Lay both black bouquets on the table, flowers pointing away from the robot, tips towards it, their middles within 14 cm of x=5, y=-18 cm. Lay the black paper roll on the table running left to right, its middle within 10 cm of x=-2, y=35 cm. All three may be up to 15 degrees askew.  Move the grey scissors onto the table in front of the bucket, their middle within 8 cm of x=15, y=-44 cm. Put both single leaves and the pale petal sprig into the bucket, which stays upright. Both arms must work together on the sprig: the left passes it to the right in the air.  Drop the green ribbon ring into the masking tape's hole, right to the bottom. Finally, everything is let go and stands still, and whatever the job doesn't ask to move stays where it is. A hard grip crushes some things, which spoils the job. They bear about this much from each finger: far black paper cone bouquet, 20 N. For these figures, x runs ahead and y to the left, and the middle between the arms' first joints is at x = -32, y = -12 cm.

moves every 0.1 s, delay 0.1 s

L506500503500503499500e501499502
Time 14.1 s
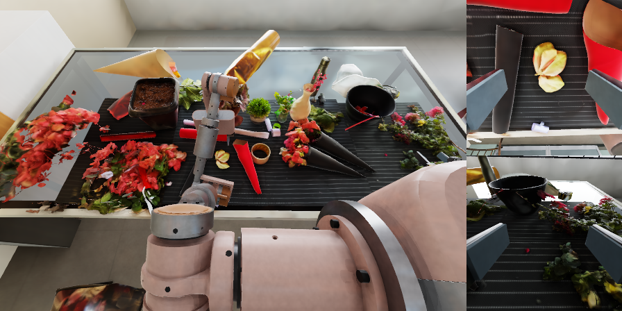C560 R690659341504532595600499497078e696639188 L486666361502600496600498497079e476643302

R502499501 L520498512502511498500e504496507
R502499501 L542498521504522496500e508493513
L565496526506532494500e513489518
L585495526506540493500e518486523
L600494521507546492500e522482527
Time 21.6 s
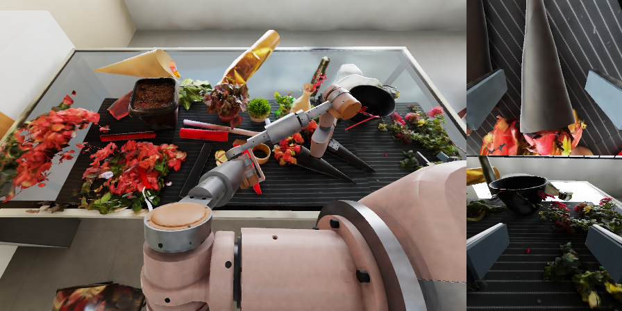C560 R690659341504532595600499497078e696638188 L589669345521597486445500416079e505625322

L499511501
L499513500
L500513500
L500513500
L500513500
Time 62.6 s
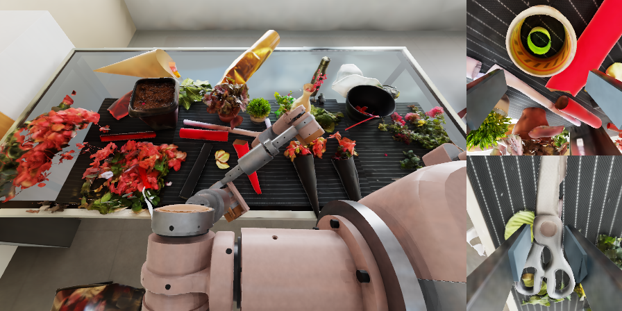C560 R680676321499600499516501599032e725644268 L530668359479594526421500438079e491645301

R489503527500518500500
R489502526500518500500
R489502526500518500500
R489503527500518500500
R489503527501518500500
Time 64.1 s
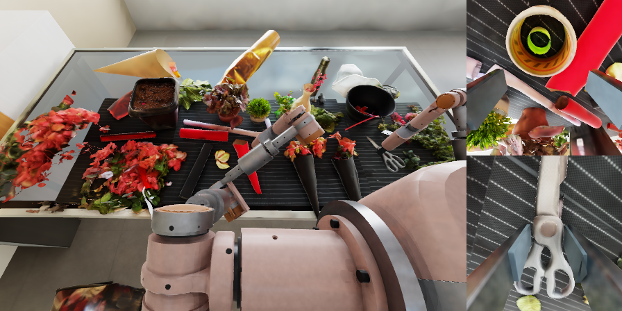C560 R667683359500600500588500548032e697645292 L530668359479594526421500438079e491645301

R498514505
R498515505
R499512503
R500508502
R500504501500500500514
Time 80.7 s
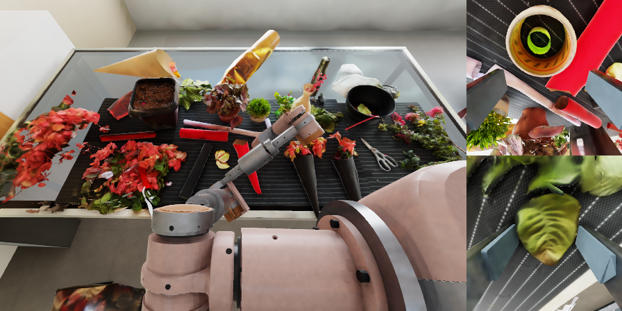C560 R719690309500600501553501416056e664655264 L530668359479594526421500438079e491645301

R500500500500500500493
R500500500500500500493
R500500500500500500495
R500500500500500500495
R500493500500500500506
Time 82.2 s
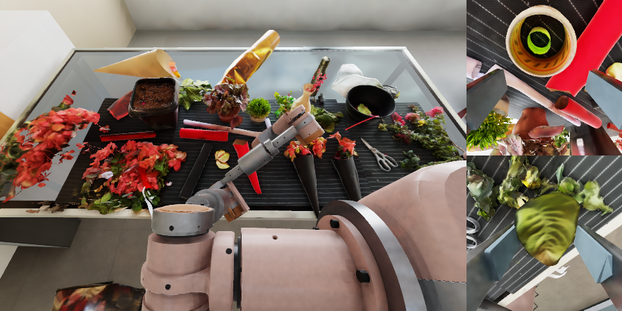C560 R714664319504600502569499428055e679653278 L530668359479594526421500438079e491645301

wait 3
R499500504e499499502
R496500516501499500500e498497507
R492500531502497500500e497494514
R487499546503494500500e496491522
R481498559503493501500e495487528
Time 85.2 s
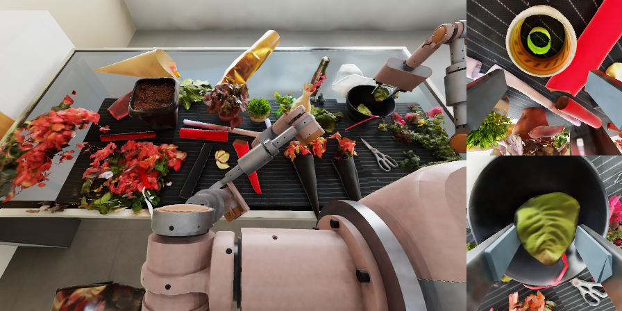C560 R668651414513597522586500448055e672614324 L530668359479594526421500438079e491645301

R494522500
R495526501
R497527503
R499527504
R500527504
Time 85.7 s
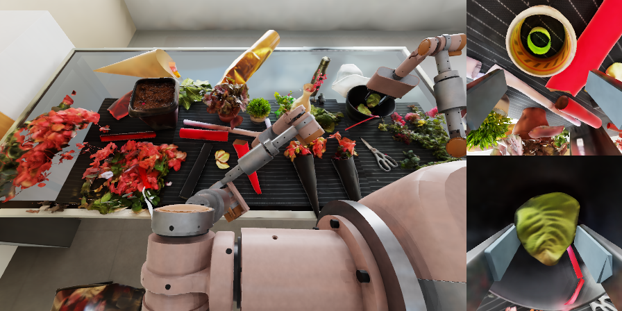C560 R666663416513597523586500448055e671617323 L530668359479594526421500438079e491645301

R500527504
R500526504
R500520503
R500514502
R500506501500500500514
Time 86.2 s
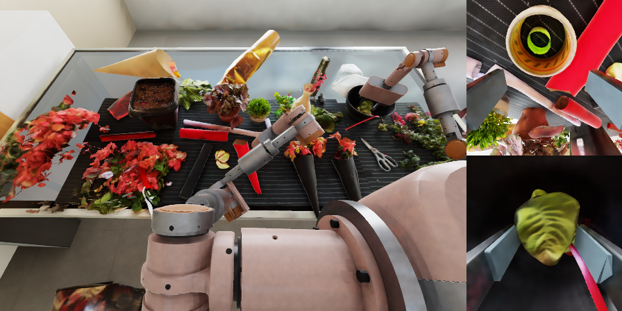C560 R666674418513597522586500448055e671618322 L530668359479594526421500438079e491645301

R500502500500500500513
R500500499500500500505
hold
hold
hold
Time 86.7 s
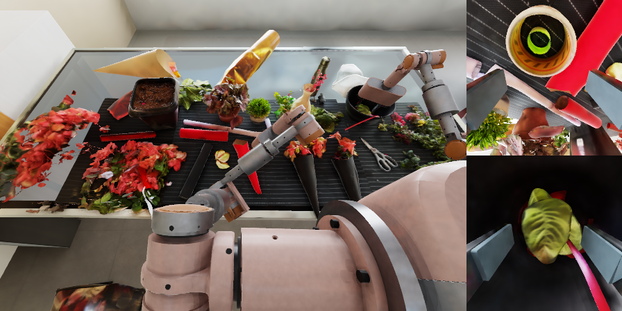C560 R666675418513597522586500448068e671619322 L530668359479594526421500438079e491645301

R500495499
R500489498
R500478496
R500469495
R498465495
R497464494501500502500
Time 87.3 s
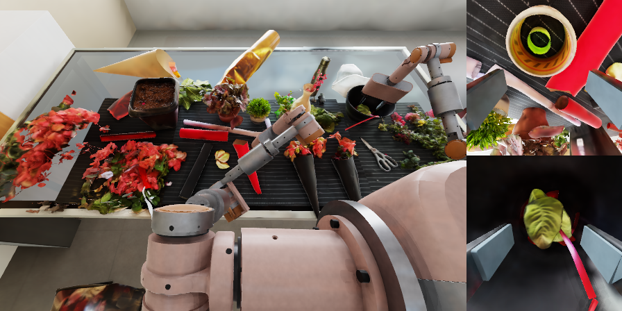C560 R666664415513597521585500448068e671618322 L530668359479594526421500438079e491645301

R495472495502499503495e505500501
R495480496503499503495
R497490498502499501493
R500497499500500500493
R500500500500500500493
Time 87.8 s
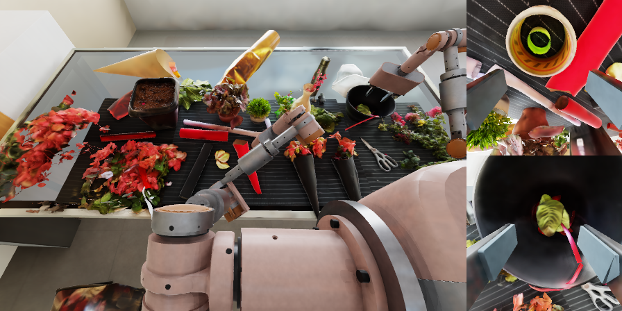C560 R664655414510596525586504449059e672618322 L530668359479594526421500438079e491645301

R500500500500500500493
R500500500500500500495
hold
hold
hold
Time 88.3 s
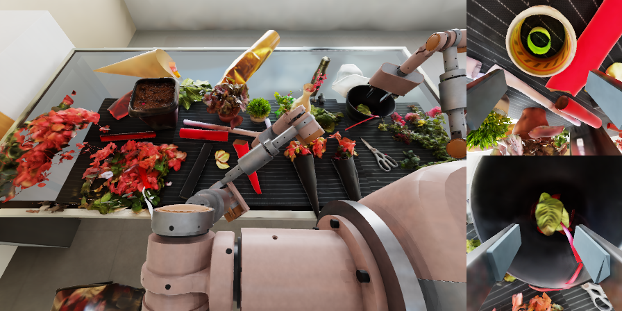C560 R664655414510596524586504449053e672618322 L530668360479594526421500438079e491646301

L499500501501499500500e500500500
L497499502501495499500e500500499
L494498504501489497500e501500499
L490498506502483494500e502501499
L487498507503478493500e502501498
L484497508503474492500e503501498
L482497508503471491500e504501498
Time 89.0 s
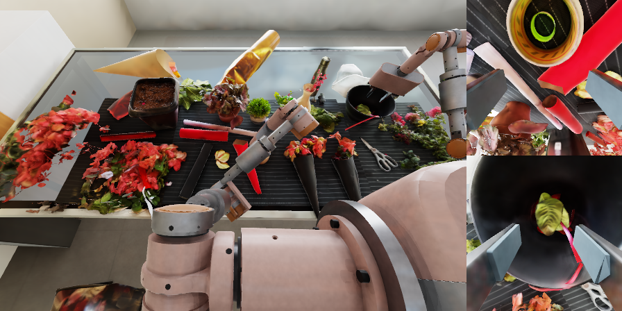C560 R664655414510596524586504449053e672618322 L525667362481595524442508419079e492646301

L479498507503467491500e504501497
L477499507503464490500e505501497
L475500505503462490500e505502496
L474502504502461490500e505502496
L474503502501460490500e506501496
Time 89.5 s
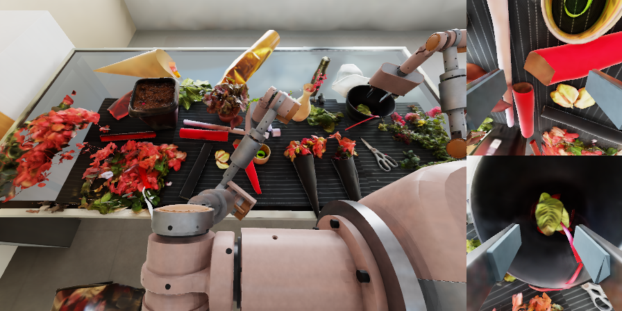C560 R664655414510596524586504449053e672618322 L513667366485597517511518402079e494646299

L473504500501459490500e506501496
L473505497501459491500e506502495
L474506495500460492500e506502495
L476508494499461492500e506501496
L477508493499463493500e506501496
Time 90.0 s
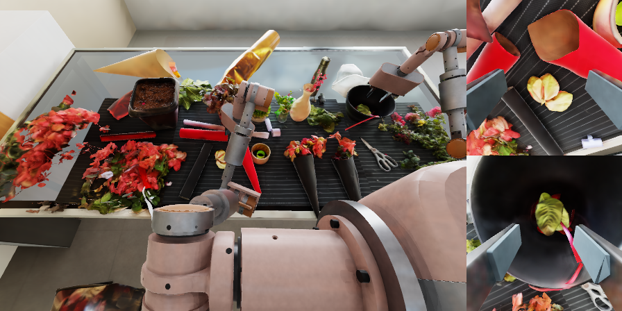C560 R664655414510596524586504449053e672618322 L500669366492599508577511437079e497647297

L479508491498466494500e506501496
L481508490498469495500e506501496
L484508491498472495500e505501496
L487507491498476496500e504501497
L490506492498481497500e503501497
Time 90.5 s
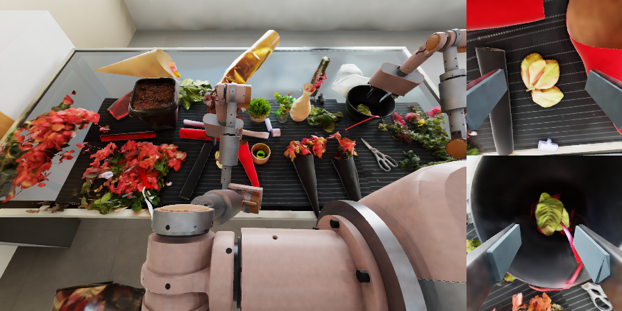C560 R664655414510596524586504449053e672618322 L491673361499600502599502486079e499647295

L493505494499486498500e503501498
L496503497499491499500e502500499
L498501499500496500500e501500500
hold
hold
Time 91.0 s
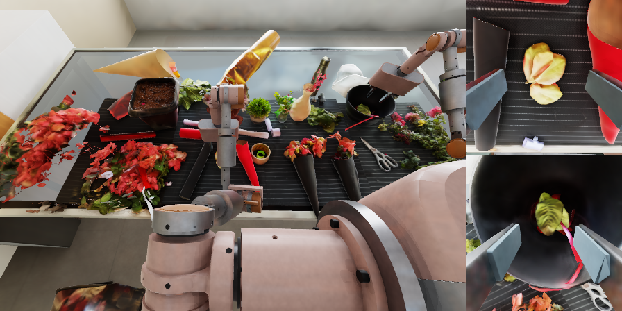C560 R664655414510596524586504449053e672618322 L489674360500600500600500500079e500648294

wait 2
L500502499
L500504499
L500508499e482505495
L500511499499499499500e476506494
L497512498
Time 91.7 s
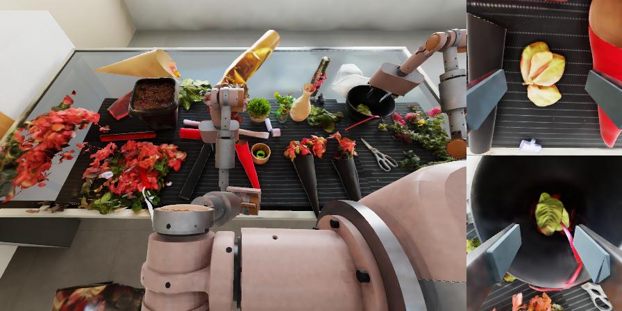C560 R664655414510596524586504449053e672618322 L489677359501600500600499502079e497649293

L498512499
L499513499
L500513499e480505492
L500513499e476505492
L498512499
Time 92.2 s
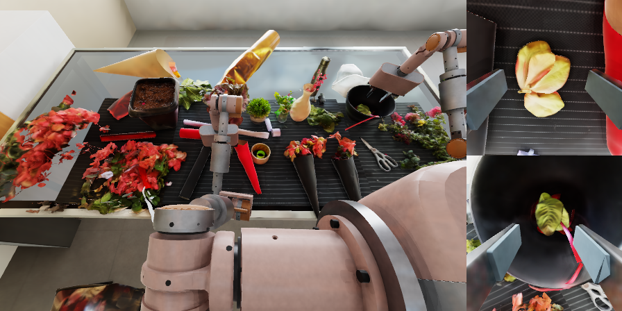C560 R664655414510596524586504449053e672618322 L489683359501600499600499502079e491651290

L499512500
L500512500
L500511500e485502494
L499510499e481502495
L498508499
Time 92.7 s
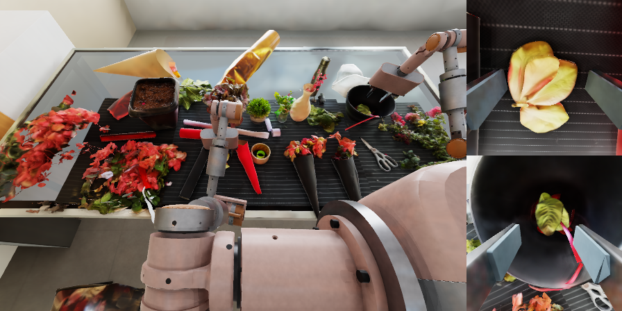C560 R664655414510596524586504449053e672618322 L489689359501600499600499502079e486652287

L499505499
L500502500500500500495
L500501500500500500495e494500500
L500500500500500500493e494500500
L499500500500500501493
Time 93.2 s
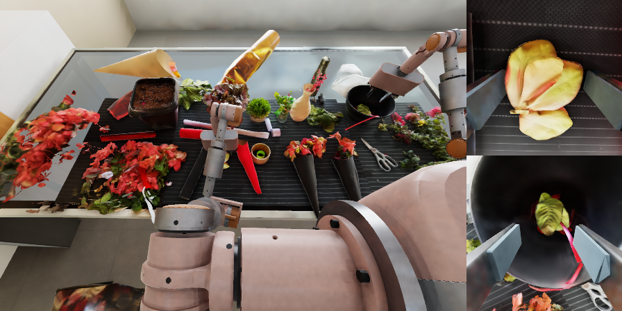C560 R664655414510596524586504449053e672618322 L488690359501600499600499501072e483652286

L500500500500500500493
L500500500500500500493
L500500500500500500493
L500500500500500500493
L500500500500500500495
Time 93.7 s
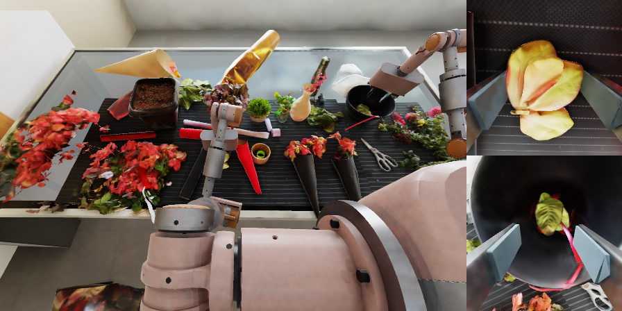C560 R664655414510596524586504449053e672618322 L488690359501600499600499501066e482652287

L500500500500500500495
L500493500500500500506
L501485500
L506472502500500497500
L511461505501500494500
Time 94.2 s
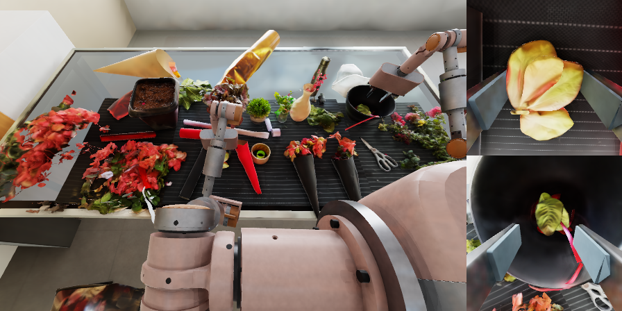C560 R664655414510596524586504449053e672618322 L489685358502600498600498501066e482651289

L513465506501500493500e499490519
L512474505501500493500e496492516
L506487503500501496500
L501496502
hold
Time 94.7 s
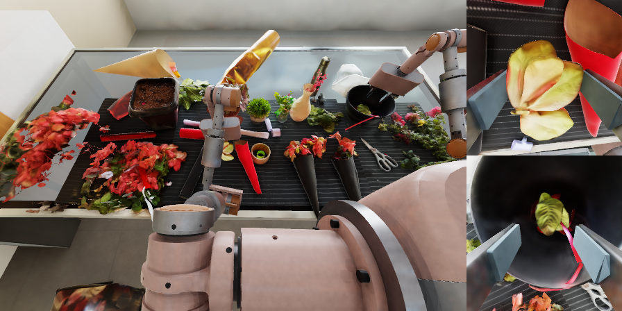C560 R664655414510596524586504449053e672618322 L494674360511599499599489501066e483648295

hold
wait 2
R498499501501500500500e500502499
R491495505506501501500e501506496
R480489510513502504500e502513491
R467484510517502506500e503520486
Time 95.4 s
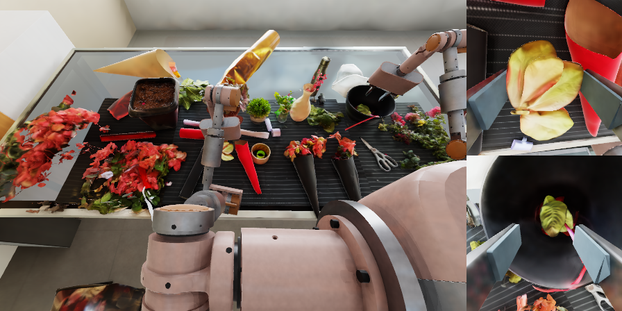C560 R660653416508594533585511448053e672621320 L494674360511599499599489501066e483648295

R453479506520500508500e503524483
R437475498523497511500e504527478
R421472483523494515500e505530474
R408471465520491519500e505530473
R400471446517487521500e505528472
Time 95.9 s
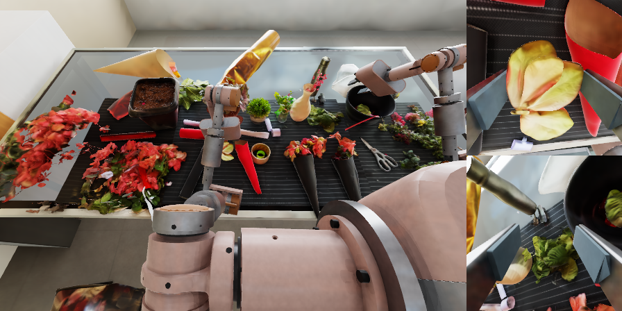C560 R625639413485574566578550463053e674633310 L494674360511599499599489501066e483648295

R399472427513484522500e506526471
R405475414508483523500e506524472
R418478409504483521500e505520474
R435482414501484518500e504516477
R454486430500487514500e504512482
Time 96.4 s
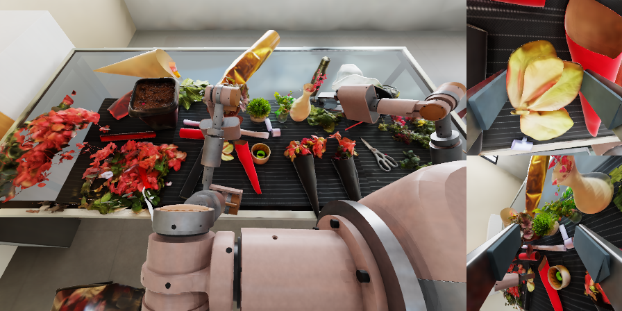C560 R582626377445551566560579489053e675643298 L494674360511599499599489501066e483648295

R474492456500492508500e502507489
R490497482500497503500e501503496
R498500496
hold
hold
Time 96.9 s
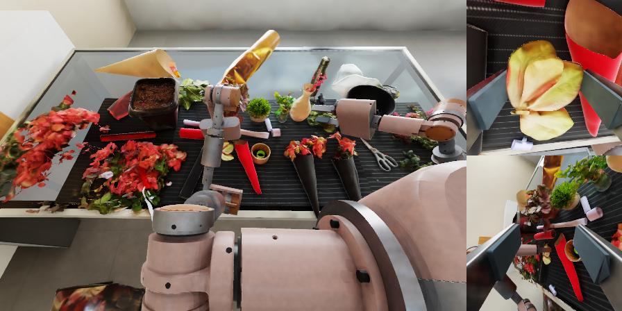C560 R572623362434545560553585494053e676646294 L494674360511599499599489501066e485647297

hold
L510497506501500497500e503498504
L536489521503500490500e512493514
L569475537504500481500e523484527
L597457547504502474500e532476537
L613439546503503470500e537468541
L616425538502503469500e538465539
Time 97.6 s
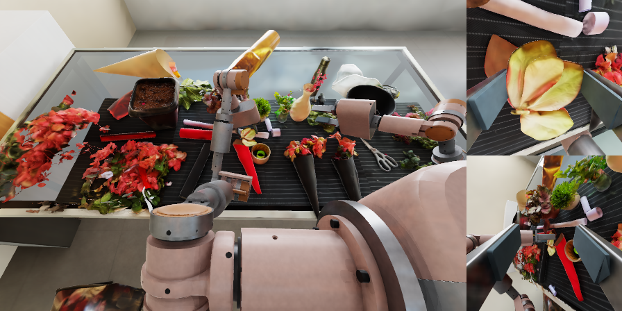C560 R572623362434545560552585494053e676646294 L531658376545589502589455499066e494640307

L606421525500504471500e535465533
L585430513498504477500e528469525
L553454505498503485500e518479515
L521481502500502494500e508491506
L505496500
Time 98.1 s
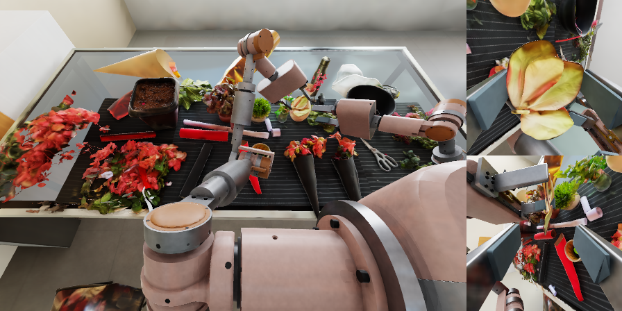C560 R572623362434545560552585494053e676646294 L567630383572569498569428496066e507627319

hold
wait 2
R489506510e493499502
R470519527501501500500e482497503
R466525529e479497502
R481515514e488498501
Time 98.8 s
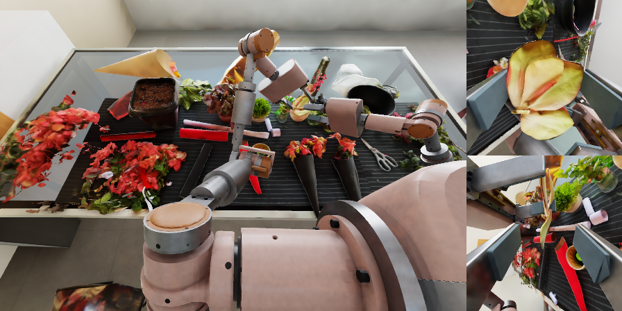C560 R564630370435545561552585494053e673646294 L567630383572569498569428496066e507627319

R495505503
hold
hold
hold
R500499500501500500495
R500499500500500500495
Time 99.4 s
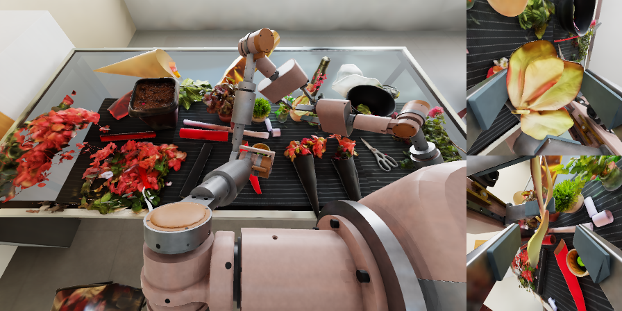C560 R563631371435545561552585494050e671646294 L567630383572569498569428496066e507627319

R500500500500500499493
R500500500500500500493
R500500500500500500493
R500500500500500500493
R500500500500500500493
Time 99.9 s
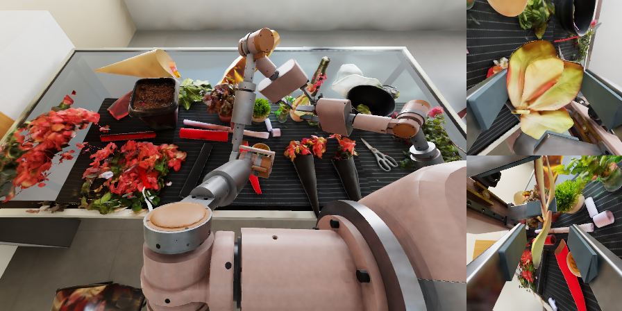C560 R563631371435545561553585494039e671646294 L567630383572569498569428496066e507627319

R500500500500500500493
R500500500500500500493
R500500500500500500493
R500500500500500500493
R500500500500500500493
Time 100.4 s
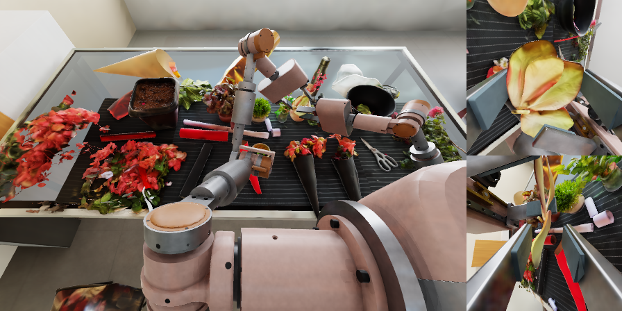C560 R563631371435545561553585494028e671646294 L567630383572569498569428496066e507627319

R500500500500500500493
R500500500500500500493
R500500500500500500493
R500500500500500500493
R500500500500500500493
